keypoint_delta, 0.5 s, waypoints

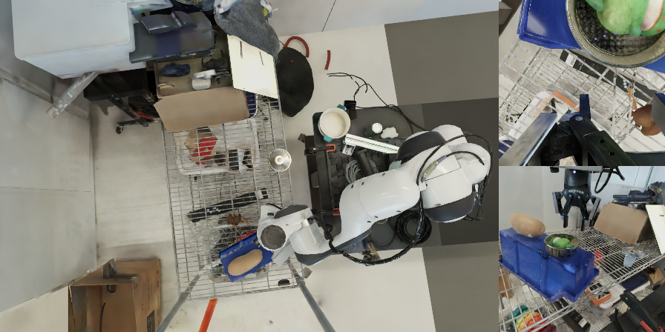R 70 1340 -105, 1 100 0, -71 1 -71, 55. Camera 1524, 0 100 9, 100 0 0

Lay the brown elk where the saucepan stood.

R364568530516495525559496454
